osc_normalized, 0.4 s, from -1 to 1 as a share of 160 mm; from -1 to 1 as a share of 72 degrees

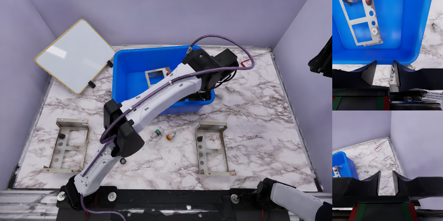R 338 -405 332, 83 -25 -49, -29 -96 0, 40. L 332 -56 151, 50 9 -86, 11 -99 -5, 55. Camera -24 32 715, 47 0 -89, 1 -100 1

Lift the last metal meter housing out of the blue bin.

[0.000, 0.000, 0.000, 0.000, 0.000, 0.000, 0.11, 0.264, 0.130, 0.039, -0.011, -0.044, 0.027, -0.25]
